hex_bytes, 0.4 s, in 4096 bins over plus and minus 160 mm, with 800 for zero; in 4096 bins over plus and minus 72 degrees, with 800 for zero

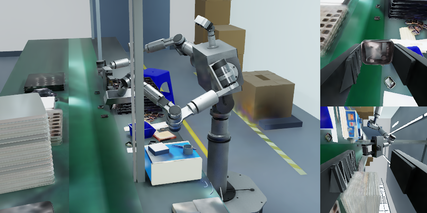R -281 668 2244, 34 -2 -94, 0 -100 2, 52. L -236 708 1984, -26 65 71, 94 1 33, 44. Base. Head 0 55. Camera 931, 0 34 94, 100 0 0

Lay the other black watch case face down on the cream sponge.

8439F2A1A69D7EE813447DAD963A03801A497EA8A8800800803800800
